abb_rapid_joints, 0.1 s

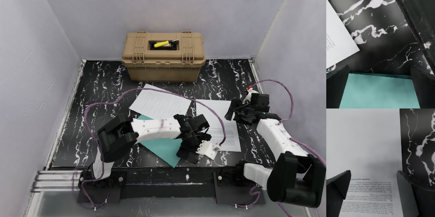R joints -8 68 35 -21 -9 8, 276 -318 74, 61 6 -79, -16 -97 -20, 71. L joints -66 115 81 -39 25 54, 121 -102 39, -27 -43 -86, -83 56 -2, 92. Camera -121 24 846, 51 1 -86, -1 -100 -2
T_ROB_R: MoveAbsJ [-8.2,67.6,35.0,-20.9,-9.4,8.1], vmax, fine, tool0;
T_ROB_R: g_MoveTo 70.7;
T_ROB_L: MoveAbsJ [-66.4,115.1,81.1,-38.5,24.9,53.7], vmax, fine, tool0;
T_ROB_L: g_MoveTo 91.8;

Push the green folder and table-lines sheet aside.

T_ROB_R: MoveAbsJ [-4.5,70.2,39.4,-15.7,-11.7,20.3], vmax, fine, tool0;
T_ROB_R: g_MoveTo 71.2;
T_ROB_L: MoveAbsJ [-62.7,114.2,76.5,-36.4,27.8,57.8], vmax, fine, tool0;
